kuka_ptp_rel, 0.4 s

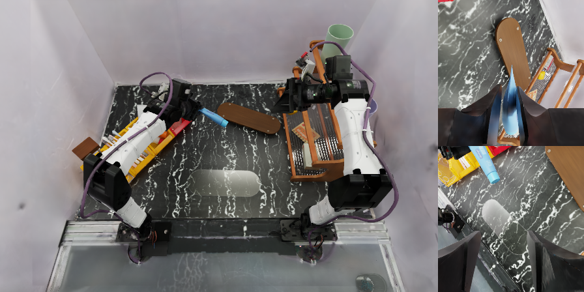R joints 0 88 100 -63 -50 -5, 331 -181 326, 42 75 -51, 54 -66 -53, 58. L joints -26 93 84 -34 -12 -77, 410 95 229, 73 -15 -66, 52 -50 69, 14. Camera -176 2 947, 50 2 -86, 0 -100 -2

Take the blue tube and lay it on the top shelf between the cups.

R: PTP_REL {A1 6.37, A2 13.73, A3 8.68, A4 4.43, A5 -6.33, A6 -3.50}
R: GRIP(52.2)
L: PTP_REL {A1 -1.88, A2 1.91, A3 -0.05, A4 4.23, A5 2.56, A6 -2.19}
L: GRIP(0.0)
